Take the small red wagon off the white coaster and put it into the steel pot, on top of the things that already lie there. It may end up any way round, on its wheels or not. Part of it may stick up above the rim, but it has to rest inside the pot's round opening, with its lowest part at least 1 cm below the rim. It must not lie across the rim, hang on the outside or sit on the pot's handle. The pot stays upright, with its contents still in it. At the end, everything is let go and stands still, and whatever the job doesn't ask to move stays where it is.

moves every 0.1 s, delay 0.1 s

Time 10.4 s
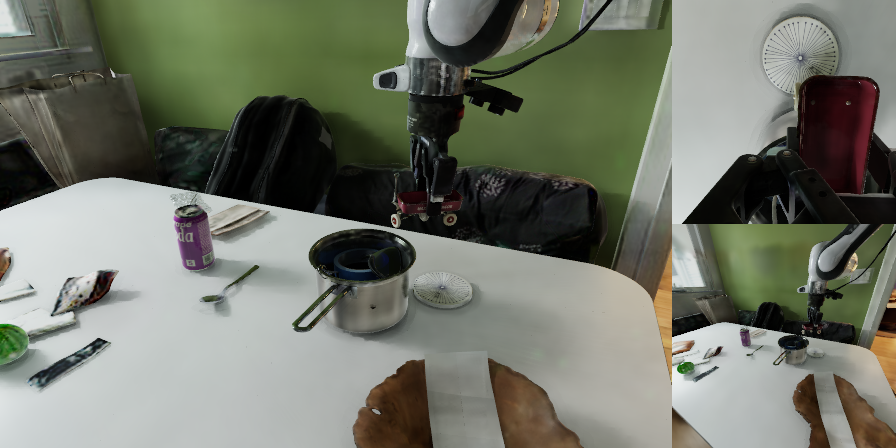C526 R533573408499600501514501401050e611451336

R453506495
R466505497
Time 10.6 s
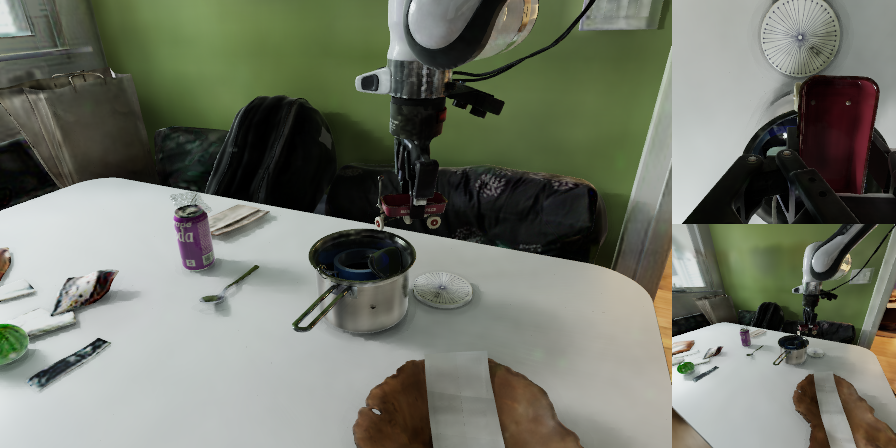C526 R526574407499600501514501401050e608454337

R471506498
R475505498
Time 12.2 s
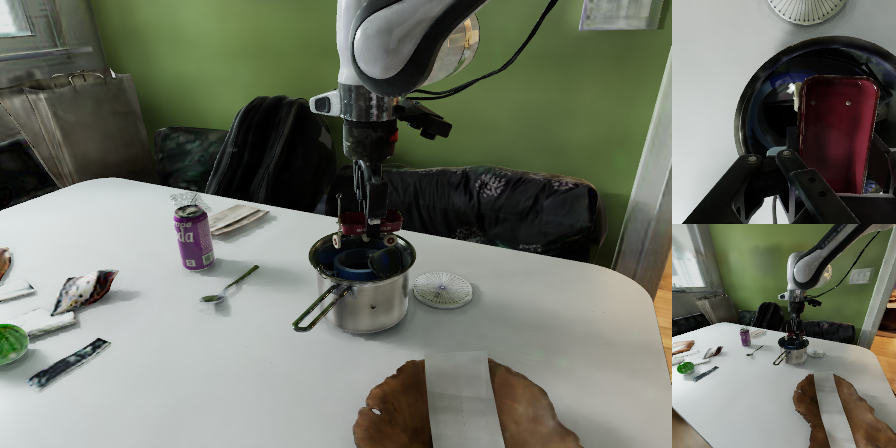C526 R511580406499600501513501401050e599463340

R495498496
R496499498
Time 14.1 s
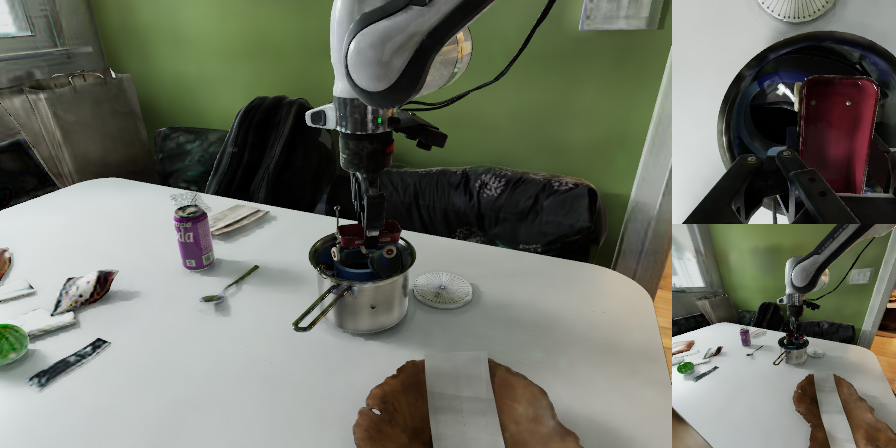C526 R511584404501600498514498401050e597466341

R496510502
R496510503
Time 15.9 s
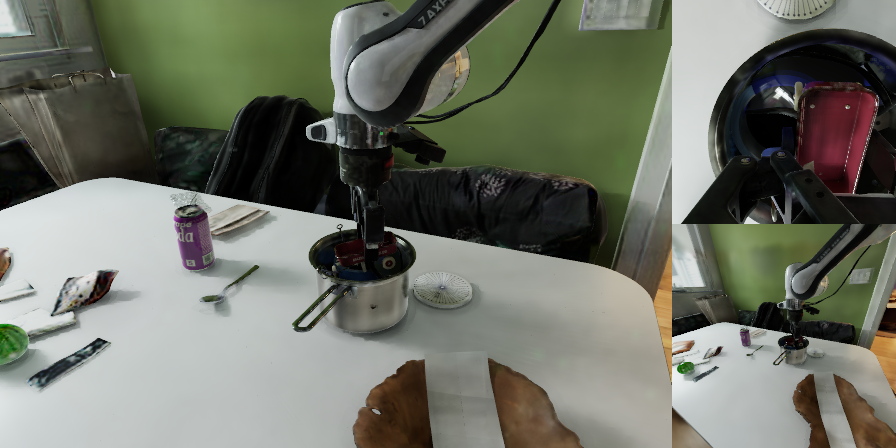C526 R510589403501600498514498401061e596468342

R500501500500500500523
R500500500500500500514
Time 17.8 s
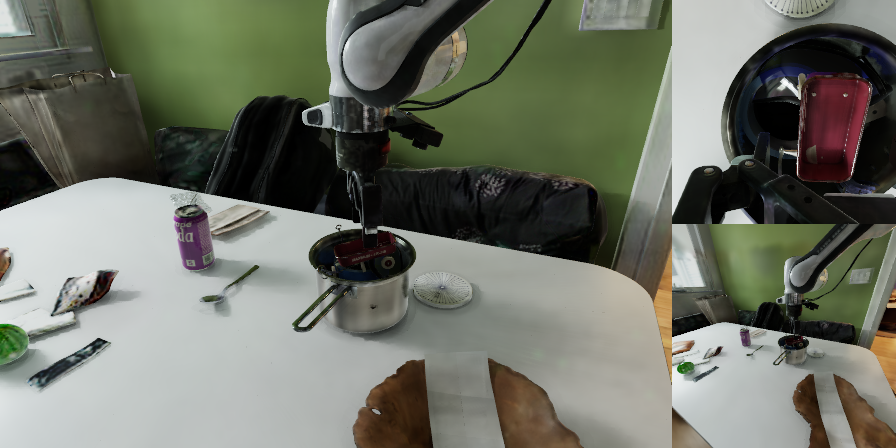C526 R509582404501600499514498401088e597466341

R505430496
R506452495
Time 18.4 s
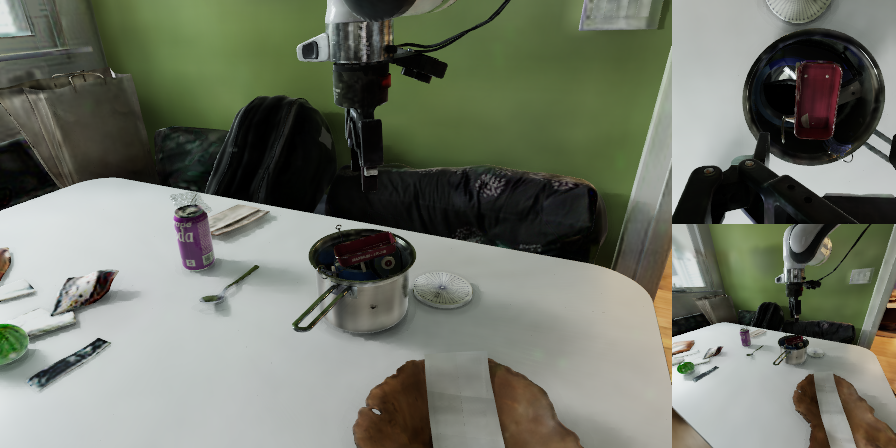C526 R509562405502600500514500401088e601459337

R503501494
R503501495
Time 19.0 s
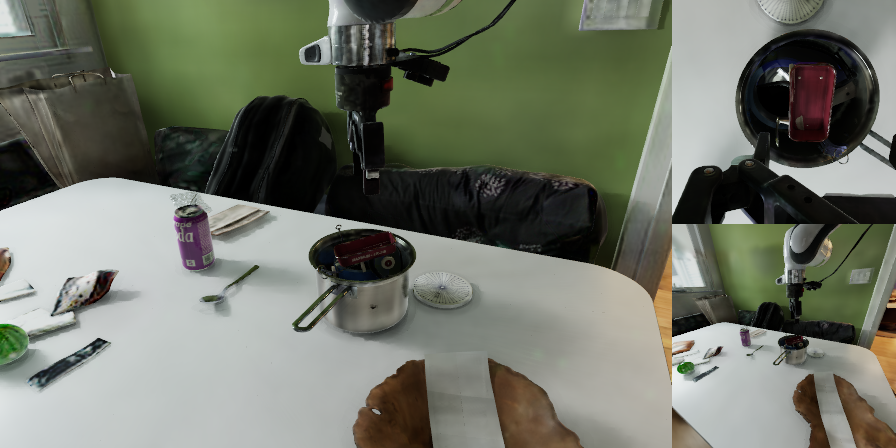C526 R510563404502600498513497401088e601459338

R501497500
R501498500
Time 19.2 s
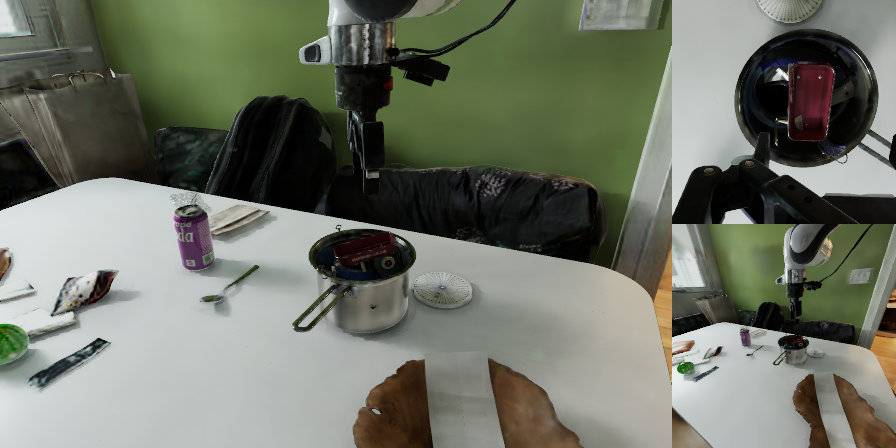C526 R510562404502600498513497401088e602459338

hold
hold
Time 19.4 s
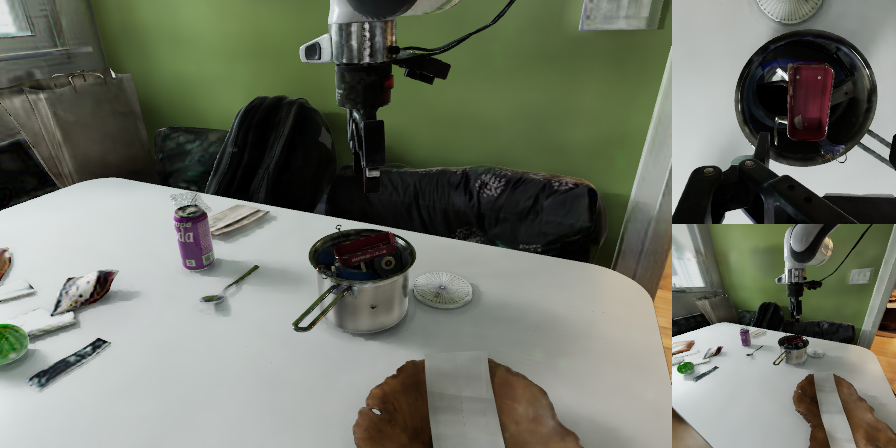C526 R510562403502600498513498401088e602458337

hold
hold
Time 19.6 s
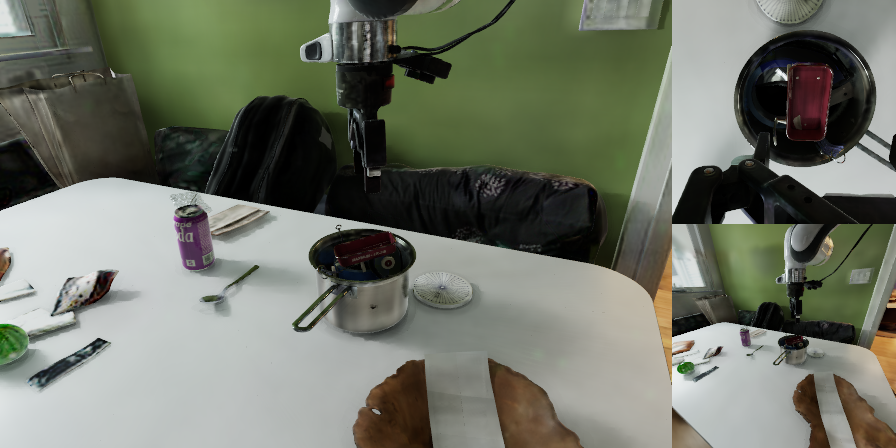C526 R510562403502600498513497401088e602458337

hold
hold
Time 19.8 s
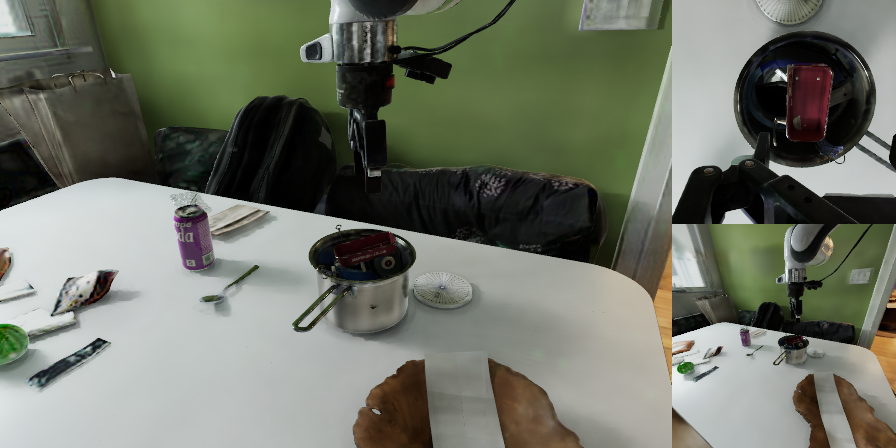C526 R510562403502600498514497401088e602458337

hold
hold
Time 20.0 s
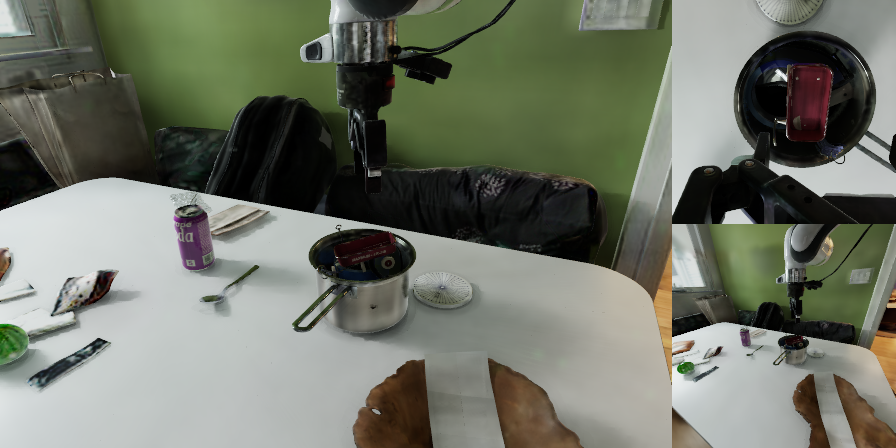C526 R510562403502600498514497401088e602458337

hold
hold
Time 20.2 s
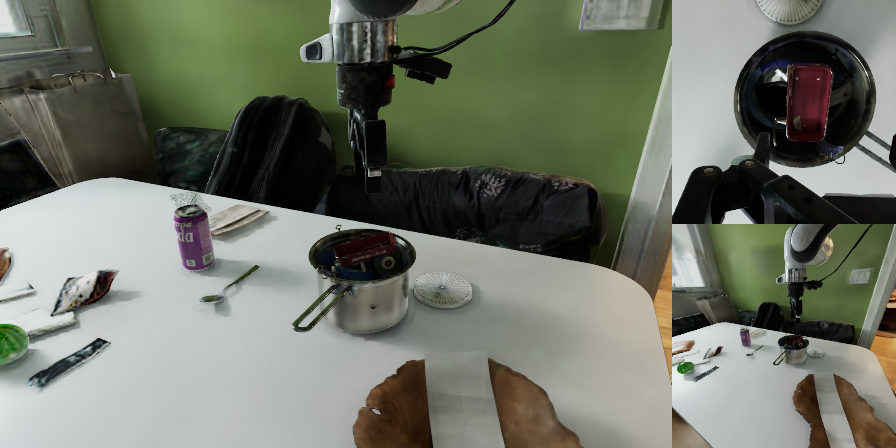C526 R510562403502600498514497401088e602458337

hold
hold
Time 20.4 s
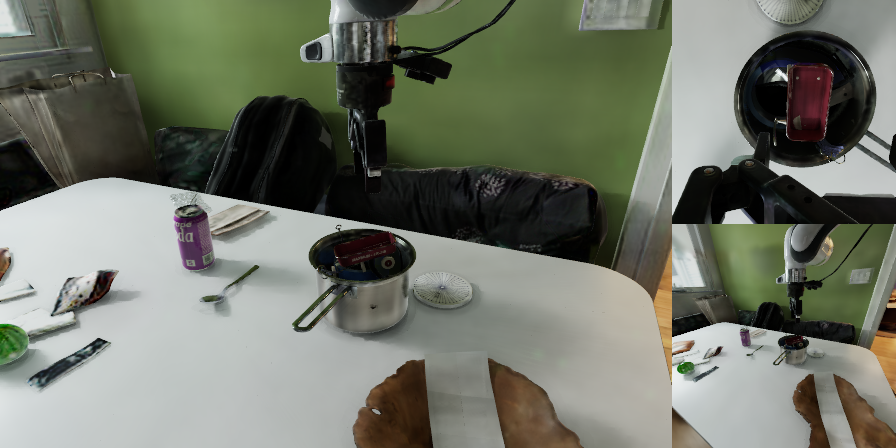C526 R510562403502600498514497401088e602458337

hold
hold
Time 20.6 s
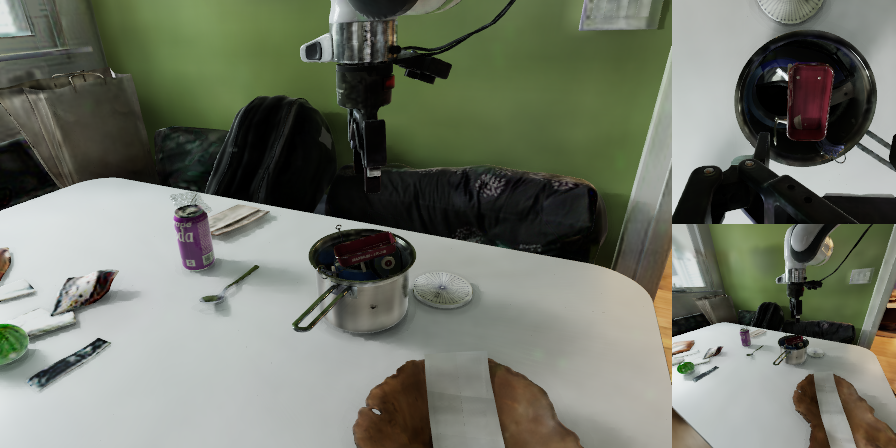C526 R510562403501600498514498401088e602458337

hold
hold
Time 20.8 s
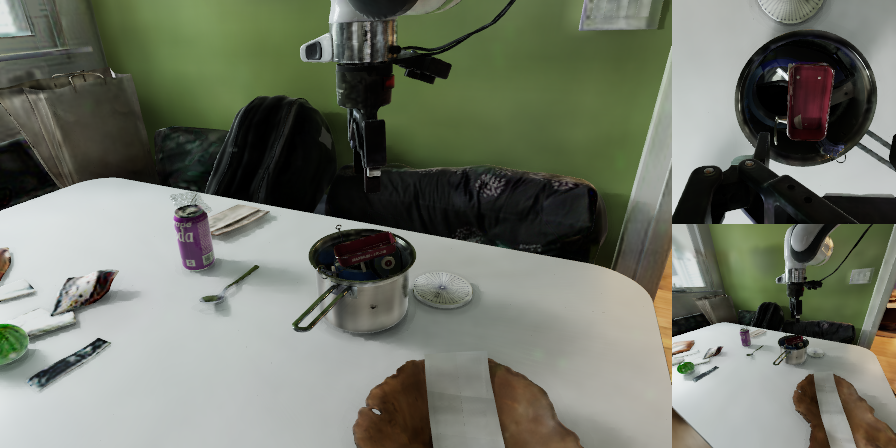C526 R510562403501600498514498401088e602458337

done
